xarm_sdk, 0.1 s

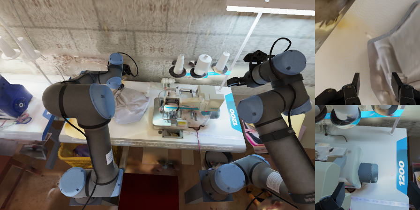R 372 -409 427, 48 0 -88, 1 -100 1, 87. L 657 253 92, 18 16 -97, -74 -63 -25, 48. Camera -145 7 1018, 56 -4 -82, -3 -100 3
right.set_servo_cartesian([372.0, -408.7, 426.9, 179.6, -28.6, 0.8])
right.set_gripper_position(846)
left.set_servo_cartesian([657.3, 253.1, 92.2, -165.8, 0.2, -49.3])
left.set_gripper_position(470)

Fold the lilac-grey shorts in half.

left.set_servo_cartesian([658.2, 253.0, 85.7, -165.7, 0.1, -49.3])
left.set_gripper_position(467)
